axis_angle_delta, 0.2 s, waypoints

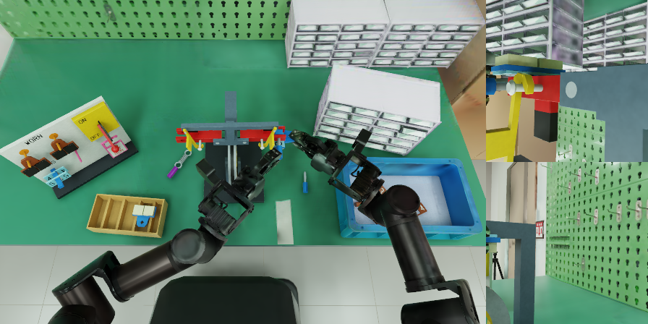R 563 -150 259, 61 80 -1, 1 -1 -100, 5. L 494 -94 275, 76 -65 -1, 1 -1 100, 15. Camera 138 -19 990, 43 1 -90, 2 -100 0

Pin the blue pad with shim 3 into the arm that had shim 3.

right position: 0.0 0.0 0.0; gripper: 0.0
left position: 1.1 0.3 0.0; rotation: 0.08 -0.14 0.99 0.7; gripper: 0.0
